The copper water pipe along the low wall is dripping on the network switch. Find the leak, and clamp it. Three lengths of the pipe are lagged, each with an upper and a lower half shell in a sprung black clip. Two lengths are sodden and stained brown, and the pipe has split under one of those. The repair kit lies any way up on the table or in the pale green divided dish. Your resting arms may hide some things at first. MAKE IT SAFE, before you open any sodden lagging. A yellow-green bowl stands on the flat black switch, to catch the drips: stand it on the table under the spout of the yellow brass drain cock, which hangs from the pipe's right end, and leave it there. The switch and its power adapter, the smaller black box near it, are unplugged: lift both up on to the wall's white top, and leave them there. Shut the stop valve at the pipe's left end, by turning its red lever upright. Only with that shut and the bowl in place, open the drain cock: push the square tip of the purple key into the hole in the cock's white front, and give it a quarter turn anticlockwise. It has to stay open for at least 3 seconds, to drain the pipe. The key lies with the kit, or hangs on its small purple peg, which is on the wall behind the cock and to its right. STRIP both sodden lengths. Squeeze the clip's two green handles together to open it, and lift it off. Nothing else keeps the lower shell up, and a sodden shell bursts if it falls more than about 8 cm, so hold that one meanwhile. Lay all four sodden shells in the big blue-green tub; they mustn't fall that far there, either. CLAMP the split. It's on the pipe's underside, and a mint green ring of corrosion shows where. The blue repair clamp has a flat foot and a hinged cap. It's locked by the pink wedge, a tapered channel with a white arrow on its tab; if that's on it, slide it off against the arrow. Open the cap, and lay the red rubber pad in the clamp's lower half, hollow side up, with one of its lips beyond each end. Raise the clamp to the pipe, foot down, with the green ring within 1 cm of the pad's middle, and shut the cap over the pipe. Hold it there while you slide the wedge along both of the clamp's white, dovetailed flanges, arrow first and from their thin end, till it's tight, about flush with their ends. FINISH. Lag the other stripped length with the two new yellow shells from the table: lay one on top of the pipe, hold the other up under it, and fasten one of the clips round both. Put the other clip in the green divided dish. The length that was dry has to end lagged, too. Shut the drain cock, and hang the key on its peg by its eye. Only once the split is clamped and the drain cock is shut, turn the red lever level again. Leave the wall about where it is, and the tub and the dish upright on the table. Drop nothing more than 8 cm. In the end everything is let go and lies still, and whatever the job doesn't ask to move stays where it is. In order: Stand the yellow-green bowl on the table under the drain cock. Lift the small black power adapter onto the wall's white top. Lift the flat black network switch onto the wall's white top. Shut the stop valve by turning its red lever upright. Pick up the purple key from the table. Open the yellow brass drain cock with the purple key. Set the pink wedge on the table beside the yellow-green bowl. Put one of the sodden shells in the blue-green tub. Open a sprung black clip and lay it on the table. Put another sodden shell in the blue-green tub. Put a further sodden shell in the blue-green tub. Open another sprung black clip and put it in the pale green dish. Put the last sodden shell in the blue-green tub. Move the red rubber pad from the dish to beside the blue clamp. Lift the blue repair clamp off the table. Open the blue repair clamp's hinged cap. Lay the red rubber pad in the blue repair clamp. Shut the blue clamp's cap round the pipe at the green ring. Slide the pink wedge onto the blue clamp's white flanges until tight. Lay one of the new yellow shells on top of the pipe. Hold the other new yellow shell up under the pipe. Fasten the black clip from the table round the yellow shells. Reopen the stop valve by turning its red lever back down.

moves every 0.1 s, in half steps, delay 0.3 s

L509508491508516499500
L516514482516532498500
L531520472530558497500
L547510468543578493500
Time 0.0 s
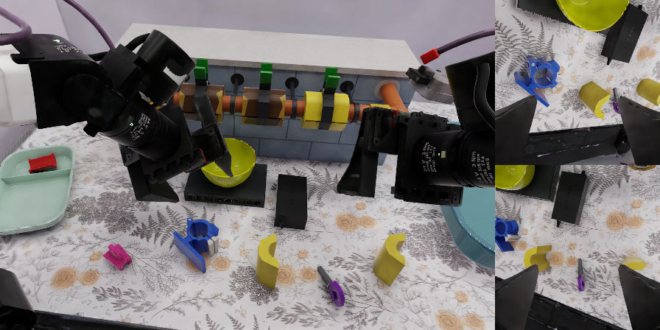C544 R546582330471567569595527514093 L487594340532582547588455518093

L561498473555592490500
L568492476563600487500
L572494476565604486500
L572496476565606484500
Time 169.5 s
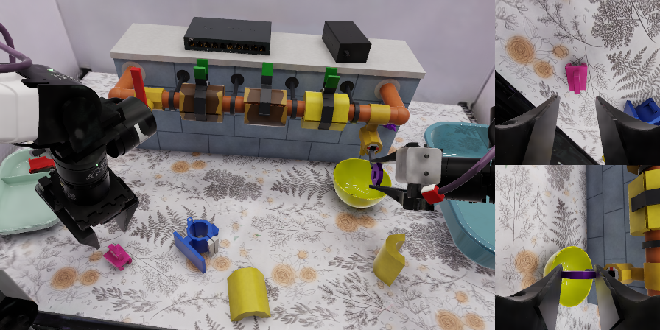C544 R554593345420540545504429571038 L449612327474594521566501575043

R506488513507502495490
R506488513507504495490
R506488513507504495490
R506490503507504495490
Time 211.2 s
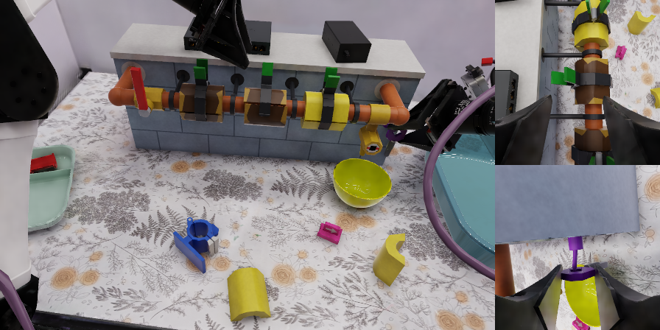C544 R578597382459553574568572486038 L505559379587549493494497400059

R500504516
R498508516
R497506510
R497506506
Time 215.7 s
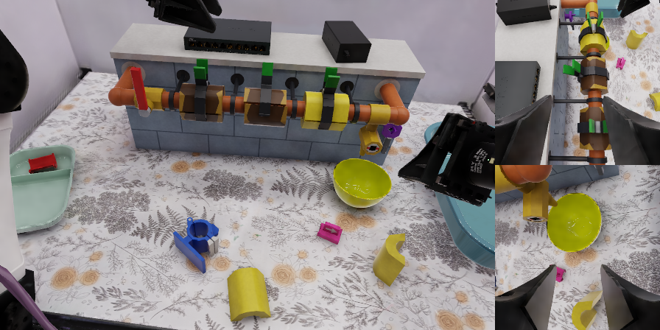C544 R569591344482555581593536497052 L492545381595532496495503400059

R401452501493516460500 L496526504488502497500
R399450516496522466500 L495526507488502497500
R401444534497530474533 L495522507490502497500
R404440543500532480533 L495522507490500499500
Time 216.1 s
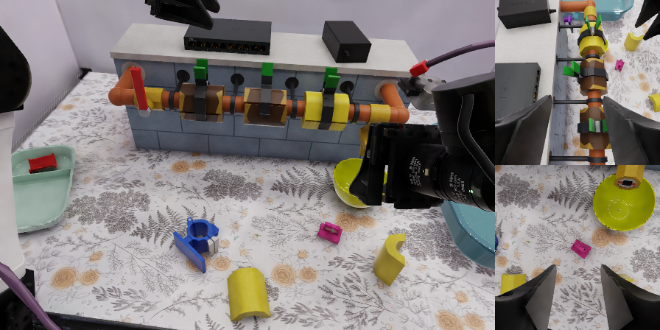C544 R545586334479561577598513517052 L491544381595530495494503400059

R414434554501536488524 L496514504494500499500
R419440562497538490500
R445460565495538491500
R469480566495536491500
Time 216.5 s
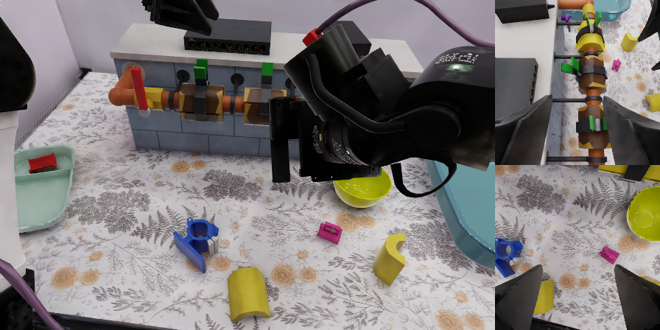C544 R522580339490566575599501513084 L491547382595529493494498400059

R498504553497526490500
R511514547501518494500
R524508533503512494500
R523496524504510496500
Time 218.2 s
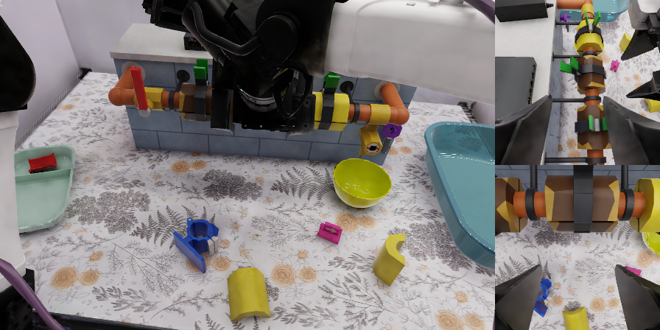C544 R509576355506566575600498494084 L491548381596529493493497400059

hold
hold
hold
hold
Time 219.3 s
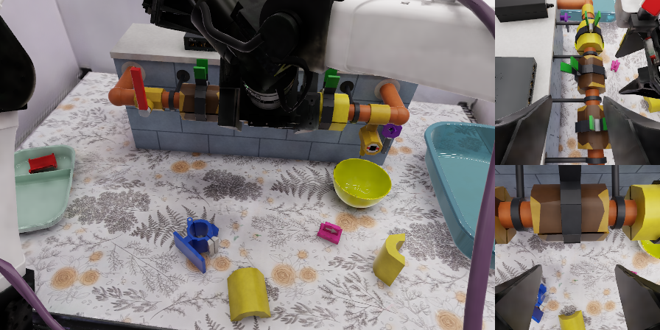C544 R512578358509568573600496492084 L491547382596528493493497400059

R489538529498492504500
R490530519498492504500
R491524509496492502500
R492522501496494500500
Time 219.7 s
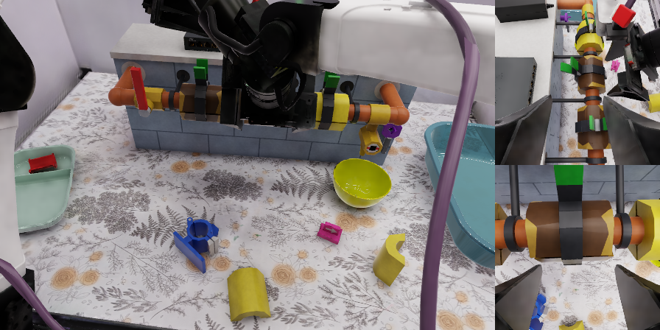C544 R512581363509568573600497491084 L491547382596528493493498400059

R492522499496494500500
R492520499496494500500
R494516499496494500500
R494516497496494500500
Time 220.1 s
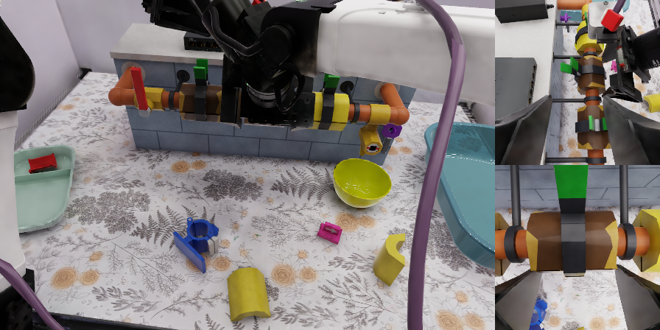C544 R512583366508568573600498492084 L491547381596528493493498400059

R498516496
R500512498
R500504500
hold
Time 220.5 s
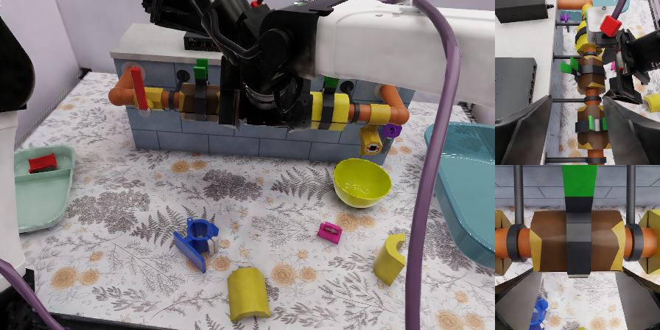C544 R511584366506568573600498494084 L491547381596528493493498400059

hold
R500498500502502500460
R500498500502502500460
R502498502502502500460
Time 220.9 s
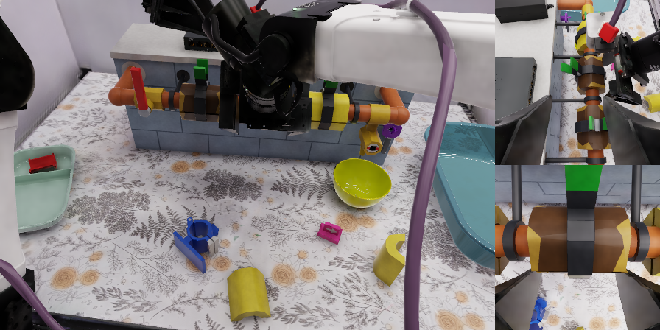C544 R511585366505569572600498495084 L491547381596528493493498400059

R500498502502502502460
R500498502502502502460
R500498502500502500460
hold
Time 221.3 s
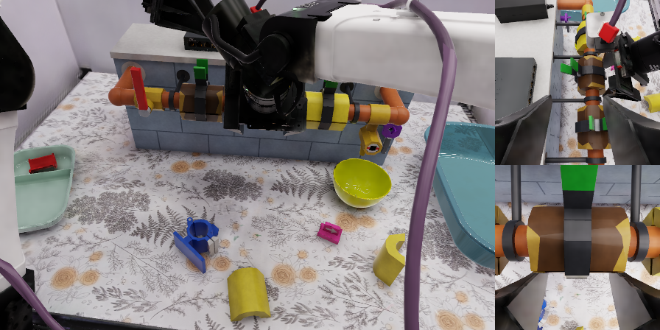C544 R511585366505569572600498495070 L491547381596528493493498400059

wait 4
R500488500514500500490
R500478500526500501490
R500480504536502502490
R505480507542502501490
R505480507542500499490
R505480507542500497490
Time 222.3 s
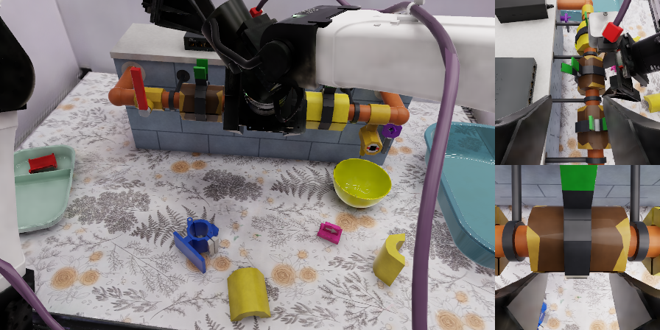C544 R511586366505566575600499494070 L491547381596528493493498400059

R505480507540500497490
R505480507538500498490
R505480507538500498490
R505480507536500498490
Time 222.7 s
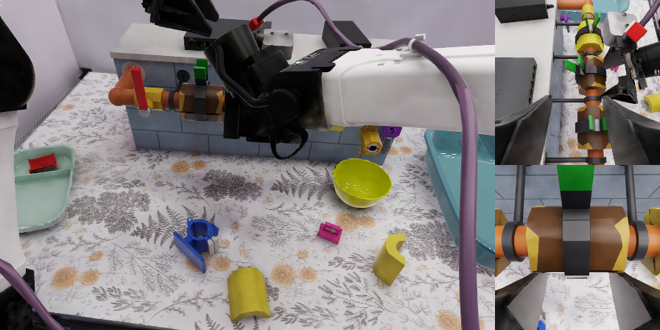C544 R511586367506551586600500493070 L491547381596528493493498400059

R505490507534500496490
R503500508530500495490
R503500506528500495490
R503498506528500495490
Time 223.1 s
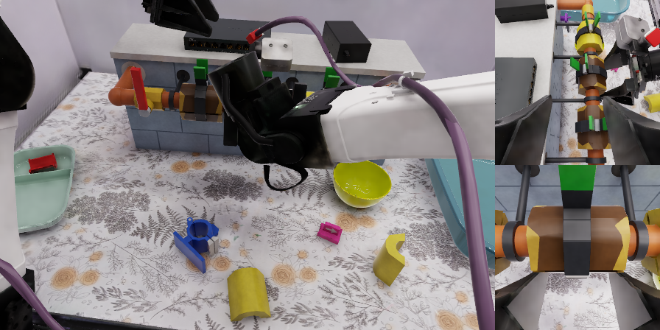C544 R511587368506537593600499493070 L491547381596528493493498400059

R505498507528502495490 L517506486501500508500
R507498509528502495490 L533512470504500516500
R505498509526500495490 L546516460504500520500
R503498508524498495490 L555510455506502519500
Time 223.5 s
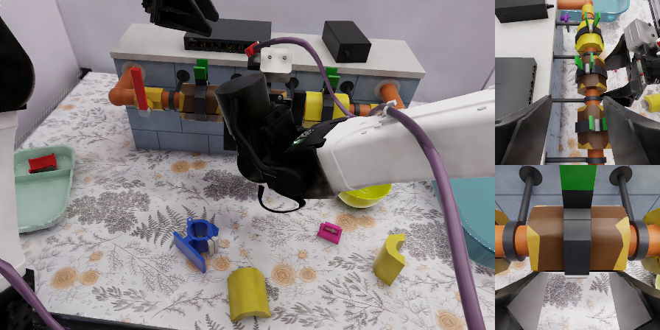C544 R511587369507524597600499493070 L491547381596529493493498400059

R503496508524496495490 L554510466508500517500
R503498508522496495490 L550518476506498517500
R503496508522496495490 L545532487502496516500
R503496508522498495490 L542536495499496512500
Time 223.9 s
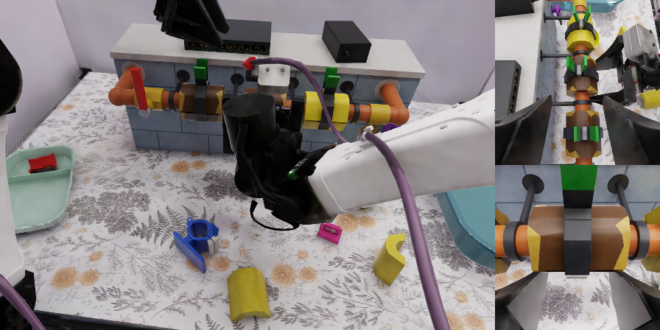C544 R511588370508512599600499492070 L496550375593537492492498400059

R503494508522496495490 L536532502499496506500
R503494508520496496490 L531524508
R503494506514496496490 L523510509
R502494504510496497490 L519498506
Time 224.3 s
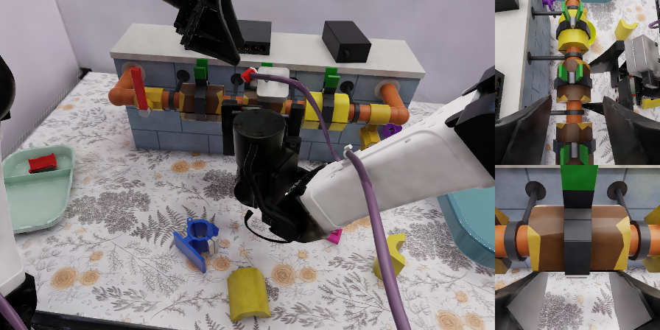C544 R511588371508502600600499492070 L502555372589544492493497400059

R502494504506496495490 L514492502
R502494504504496496490 L514494498
R502494502502496496490 L512494497
R504494502 L511494495
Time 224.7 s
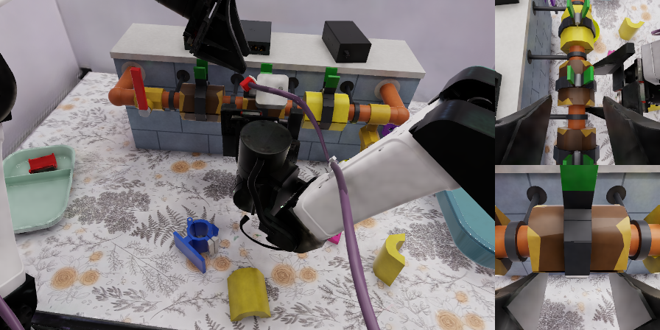C544 R510588372508496600600499492070 L504558373589545493495496400059

R504494502 L509496495
R502496502 L506496497
R502496502
R502496502
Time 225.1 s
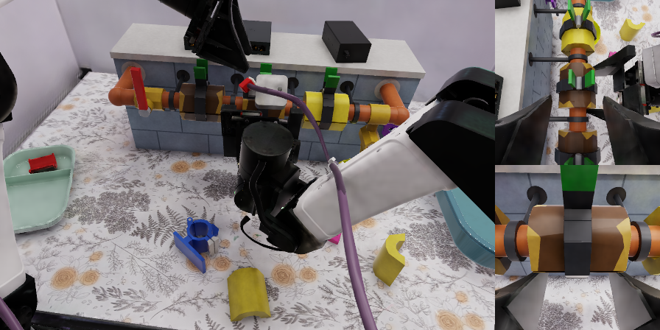C544 R511588372507495600600498492070 L505557373589545494494497400059

R502496502
R502496502
R502496502
R502496502
R502496502 L508512497502500498500
R502496502 L517522492
R502496502 L527530491504500498500
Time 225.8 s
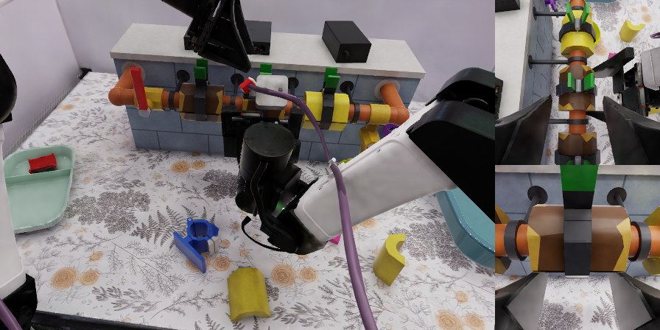C544 R511588372507495600600498493070 L506557373589544494494498400059

R502496502 L534526496508500497500
R502496502 L537528506508500497500
R502496502 L536530512504498498500
R500496502 L524514513504498498500
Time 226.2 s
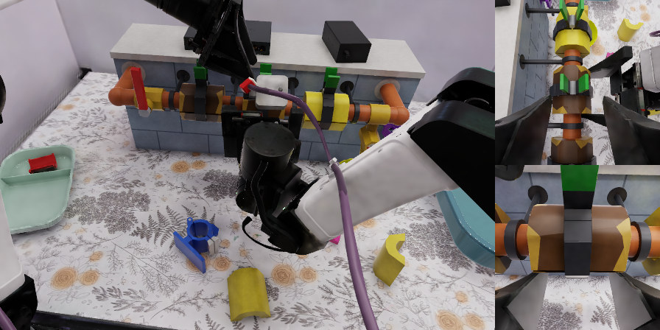C544 R511588372506495600600497494070 L508561370589544493493497400059

R500496502 L513502511504498498500
R500496502 L505498509
L503500508
R500496502 L503502506
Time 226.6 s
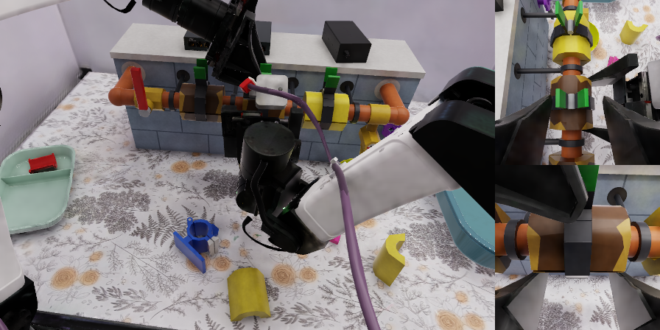C544 R511588372506495600600497494070 L512564370590544493493499400059

R500496502 L503502506
L503502506
L502502504
L502502504
L502502504
L502504502
L500504502
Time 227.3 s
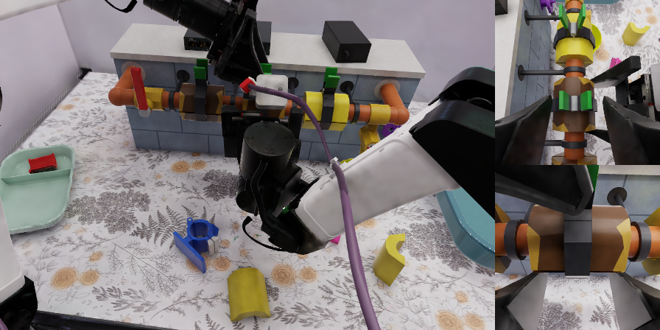C544 R511588372506495600600497494070 L512563371590543494494500400059

L500504502
hold
hold
hold
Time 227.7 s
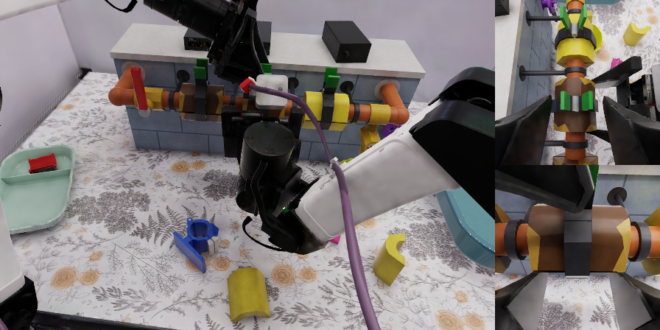C544 R511588372506495600600497494070 L512563371590543495494501400059

hold
L500504502500500500460
L500504502500500500460
L500504502500500500460
R500496500 L500504500498500502478
R498492500 L500506500498500502482
R498492498 L500504498498500502486
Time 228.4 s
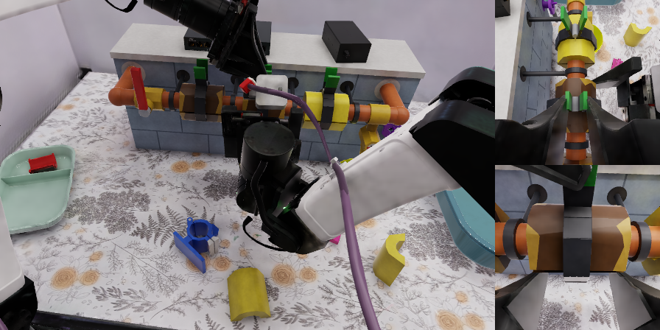C544 R511588372506496600600496494070 L513563371590543495494501400019

R498492498 L500504498498500500486
R498492498 L500504498498500500486
R498492500 L500504498
R498492500 L500504498
